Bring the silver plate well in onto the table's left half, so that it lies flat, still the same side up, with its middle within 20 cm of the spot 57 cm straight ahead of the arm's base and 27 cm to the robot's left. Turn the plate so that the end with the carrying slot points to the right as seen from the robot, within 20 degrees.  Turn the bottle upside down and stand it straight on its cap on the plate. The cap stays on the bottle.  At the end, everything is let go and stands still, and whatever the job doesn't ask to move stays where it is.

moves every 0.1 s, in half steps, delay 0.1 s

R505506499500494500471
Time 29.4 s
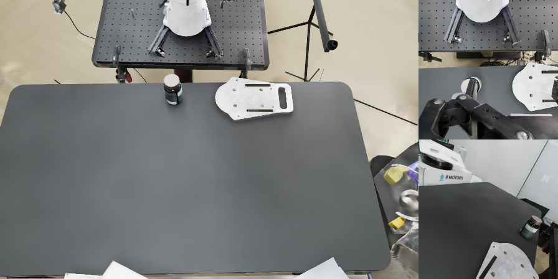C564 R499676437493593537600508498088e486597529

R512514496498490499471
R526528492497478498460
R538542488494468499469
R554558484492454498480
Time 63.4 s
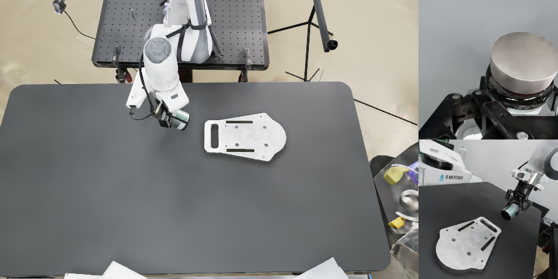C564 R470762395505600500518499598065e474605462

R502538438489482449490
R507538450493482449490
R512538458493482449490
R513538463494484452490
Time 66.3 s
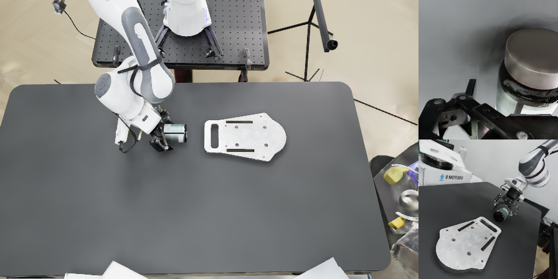C564 R472777385541591499501501600089e449622451

R495484511502500567500
R494480510499502567500
R490478508497502566500
R491476506495504562500
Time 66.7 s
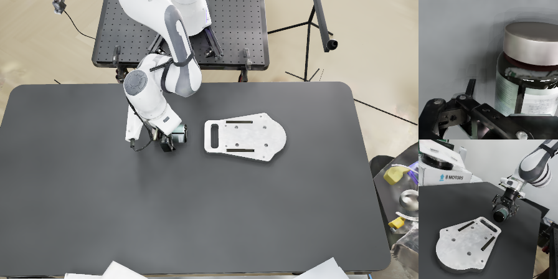C564 R472777385512599502500498600089e469618447

R495478504493504561500
R496480502493504559500
R500484500491502558500
R501488498492502556500
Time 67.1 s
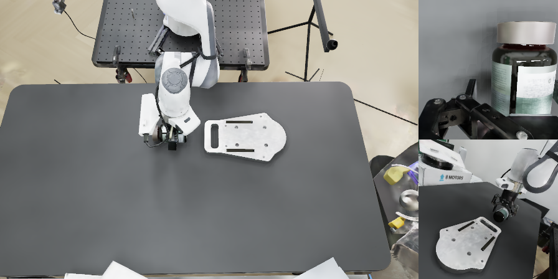C564 R471775386483598503500497600089e493617447

R498496499493502554500
R495500497495502555500
R491500492495500546500
R490498485493500538500
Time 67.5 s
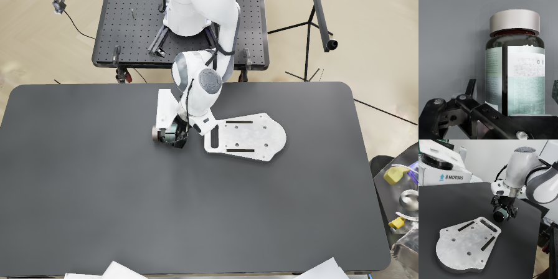C564 R473775388459591502501498600089e512621449

R488498481494500525500
R487494483493500515500
R488492486494502510500
R491490488494502506500
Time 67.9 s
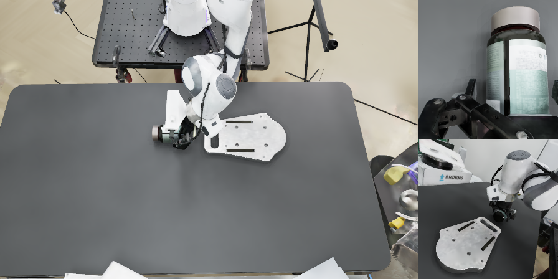C564 R472776387452587502501498600089e520625450

R496490488494500506500
R500492493
R504496498
R504498500
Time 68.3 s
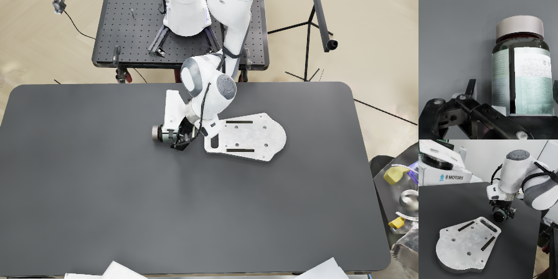C564 R471775386450586500501501600089e521625450

hold
hold
R498502503
R498502503
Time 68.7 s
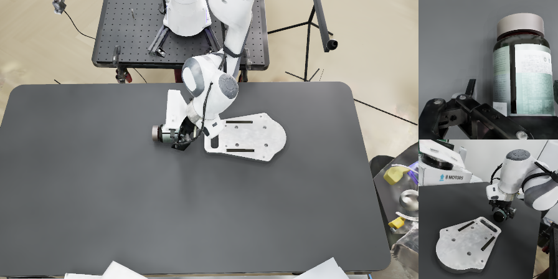C564 R471775386449586499501501600089e521625451

hold
hold
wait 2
R501500503501500498460
R500500500501500498460
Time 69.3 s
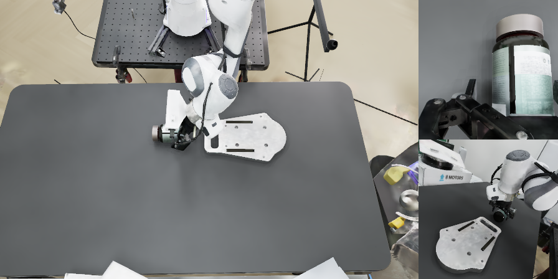C564 R471775386449586500501501600086e521625451

R500500500501500498460
R500500500501500498460
R501500498501500498460
R501500498501500498460
